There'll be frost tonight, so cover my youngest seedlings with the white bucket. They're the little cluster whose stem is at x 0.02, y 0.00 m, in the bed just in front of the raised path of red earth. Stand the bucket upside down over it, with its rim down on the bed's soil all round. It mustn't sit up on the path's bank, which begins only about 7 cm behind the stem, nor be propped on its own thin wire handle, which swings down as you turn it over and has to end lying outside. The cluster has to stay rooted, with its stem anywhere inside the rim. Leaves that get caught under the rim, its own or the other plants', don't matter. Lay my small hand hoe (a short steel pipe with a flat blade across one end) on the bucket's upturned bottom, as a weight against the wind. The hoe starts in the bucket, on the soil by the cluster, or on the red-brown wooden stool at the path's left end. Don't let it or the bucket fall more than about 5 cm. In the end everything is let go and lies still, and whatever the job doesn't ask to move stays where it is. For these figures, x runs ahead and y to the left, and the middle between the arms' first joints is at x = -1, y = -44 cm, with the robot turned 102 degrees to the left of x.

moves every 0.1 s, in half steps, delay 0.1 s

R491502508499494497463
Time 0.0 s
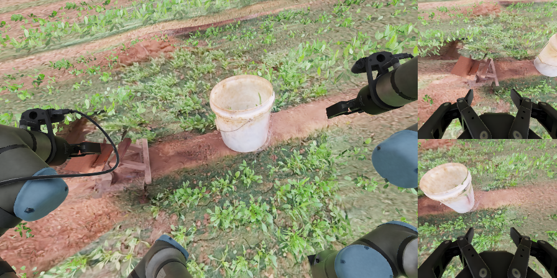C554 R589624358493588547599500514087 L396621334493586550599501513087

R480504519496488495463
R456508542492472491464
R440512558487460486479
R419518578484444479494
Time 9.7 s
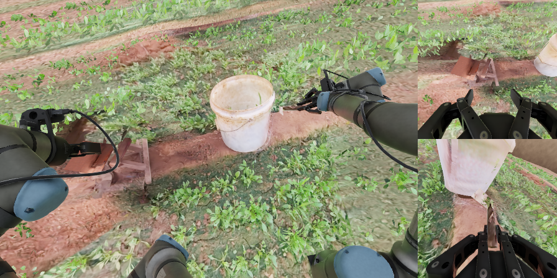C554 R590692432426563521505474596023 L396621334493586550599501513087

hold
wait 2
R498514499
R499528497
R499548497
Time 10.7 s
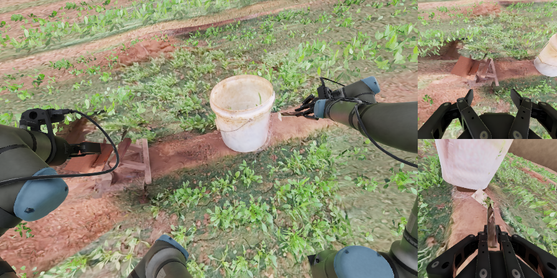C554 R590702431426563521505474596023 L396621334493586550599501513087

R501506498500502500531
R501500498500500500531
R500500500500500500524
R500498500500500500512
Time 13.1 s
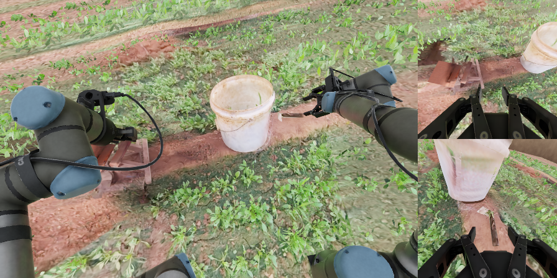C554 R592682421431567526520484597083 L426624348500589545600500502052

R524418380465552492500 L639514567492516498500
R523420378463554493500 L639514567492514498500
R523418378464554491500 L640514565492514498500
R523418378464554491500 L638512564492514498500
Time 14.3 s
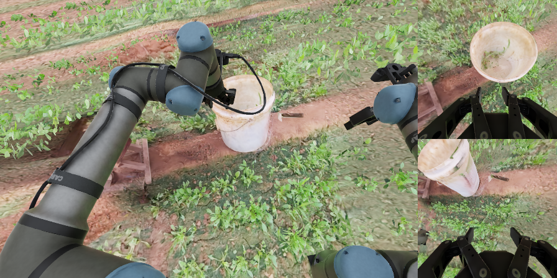C554 R605638355471594518593523528087 L501632384513595528596494474052

R523418378464554491500 L638514564492516498500
R523418378464554491500 L638518564492516498500
R524416376464554491500 L640518565492516498500
R522424388467550493500 L630516559492514498500
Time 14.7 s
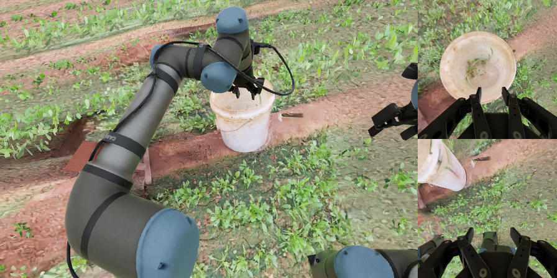C554 R609624332481598504598520490087 L526634396517596522593491465052

R519432401472544493500 L615514553491512500500
R513454432480532495500 L581512536494508499500
R509466452486522497500 L557510525496506500500
R505486480494510499500 L526506510
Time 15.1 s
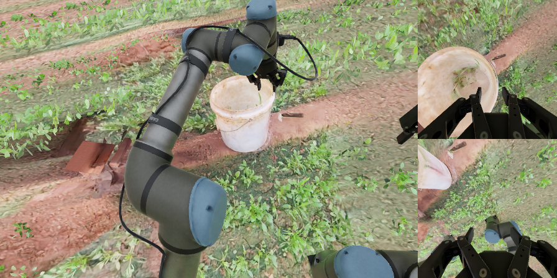C554 R612613315484598492592512463087 L544636404519597516591489459052

R502492492 L513502505
hold
hold
hold
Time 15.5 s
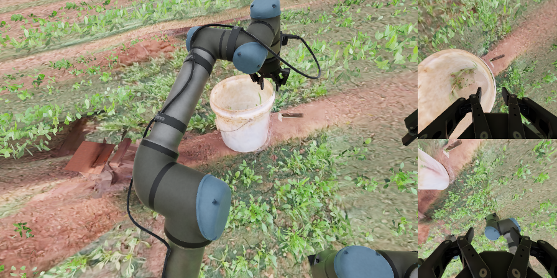C554 R612611313484598491591511460087 L547637405519597515590489458052

hold
L503512499
L504524497
L506548494
L506562490501500503500
L504566489
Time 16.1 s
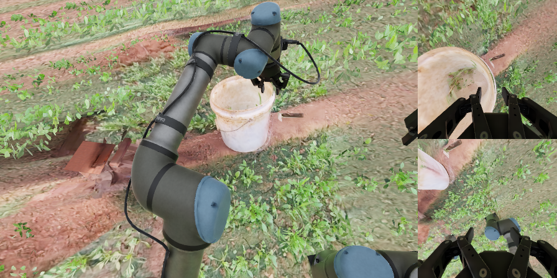C554 R613611313484598491591511460087 L547643405519597515590489458052

L503558490
L501538494
L502526497
L500508500501500498460
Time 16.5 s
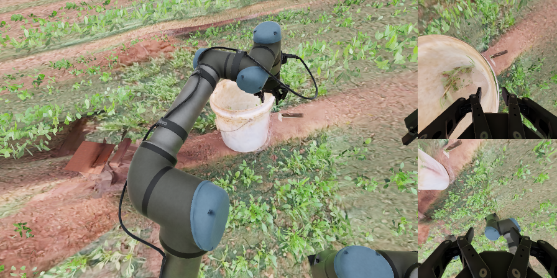C554 R613611314484598491591511460087 L548653403518597515590490458052

L500502500500500500460
L498496499500500500460
L498496499500500500463
L500500500500500500478
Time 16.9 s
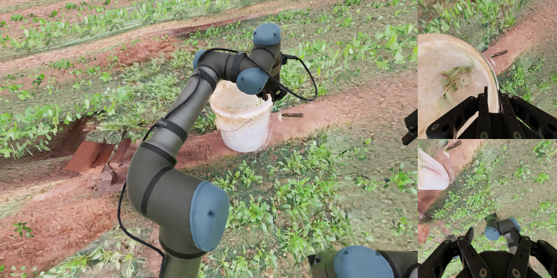C554 R613611314484598491591511460087 L548653403518597515590490458017

L500498500500500500488
L499498502500500500492
L500500500500500500492
L500502500500500500492
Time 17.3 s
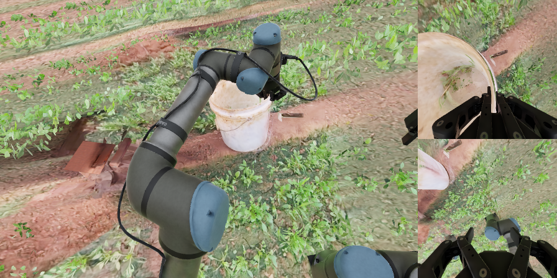C554 R613611314484598491591511460087 L548653403518597515590490458008

hold
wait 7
L500494500
L500488500
L500472500
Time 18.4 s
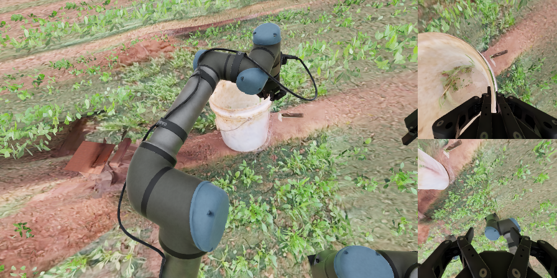C554 R613611314484598491591511460087 L548653403518597515590490458008

L500462500
L500440496
L500428491
L503408479500498496492
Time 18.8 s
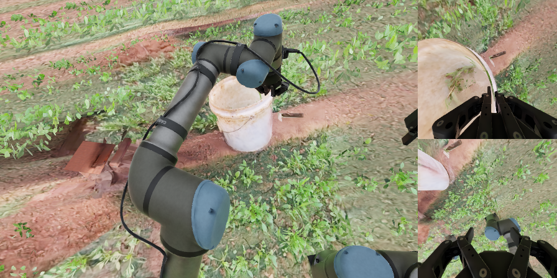C554 R613611314484598491591511460087 L548645403519597515590489458008

L503402470501498494492
L509390452499496486492
L510378441499496481492
L517374425496494470492
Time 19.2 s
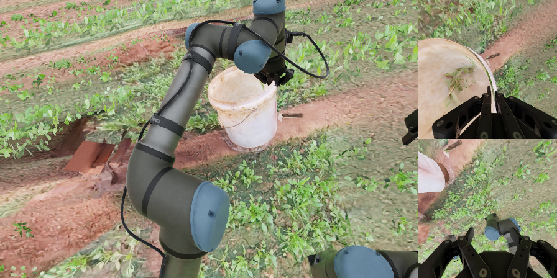C554 R613611314484598491591511460087 L550629397523596515590484459008

L517376420497492464492
L531392409496490454492
L542406405495490449492
L557436395494492441492
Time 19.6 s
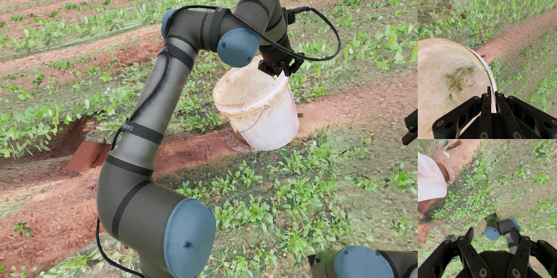C554 R613611314484598491591511460087 L554609382545588514585462464008

L565456392493492439492
L575492391493492439492
L581510394493492439492
L583538398494492441492
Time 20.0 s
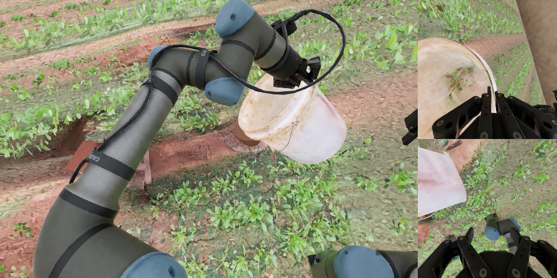C554 R613611314484598491591511460087 L567603364574566513567432471008

L580550403495492444492
L576564410496494447492
L574572413496494450492
L571584416496496450492
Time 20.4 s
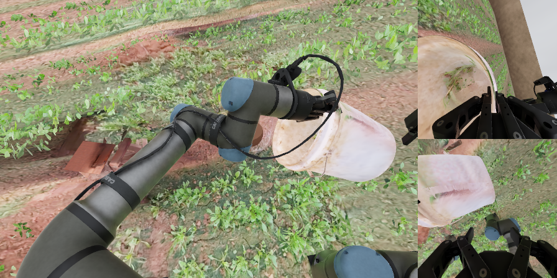C554 R613611314484598491591511460087 L581613347591538516540412476008

L570586418495496451492
L564590419496496450492
L560590422496496450492
L551586426495496451492
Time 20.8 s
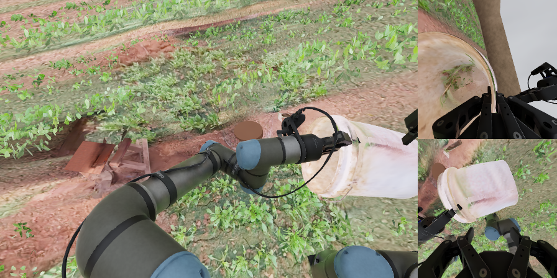C554 R613611314484598491591511460087 L593629332598508518512403478008

L544580431494498453492
L531558444497498461492
L526546455497500469492
L513526473497500480492
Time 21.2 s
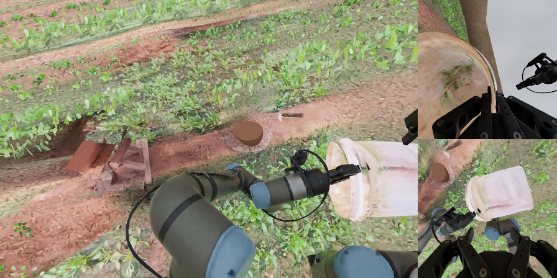C554 R613611314484598491591511460087 L601642320596482519485403481008

L511518481499500486492
L503504495499498493492
hold
L499496502
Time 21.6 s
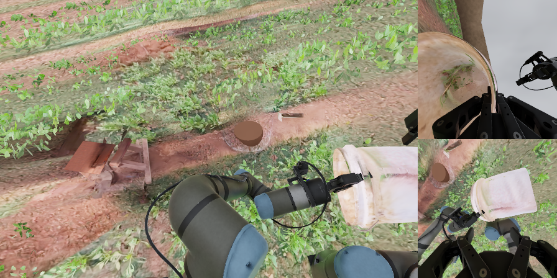C554 R613611314484598491591511460087 L602646317595474519478404482008

L500496500
L500496500
hold
hold
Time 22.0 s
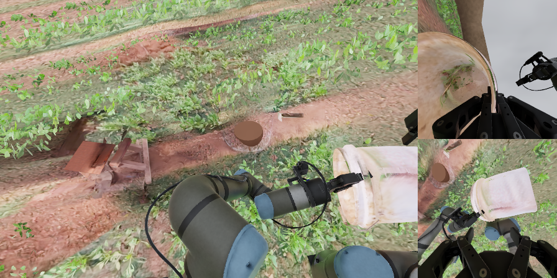C554 R613611314484598491591511460087 L602646317595474520478404482008

hold
hold
hold
hold
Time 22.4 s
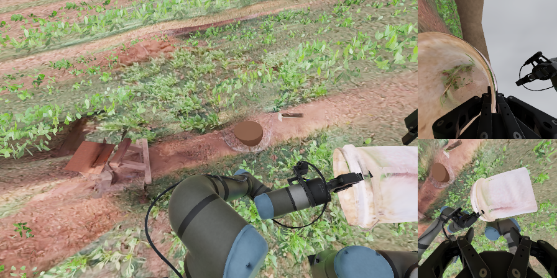C554 R613611314484598491591511460087 L602645317595474520478404482008

hold
hold
hold
hold
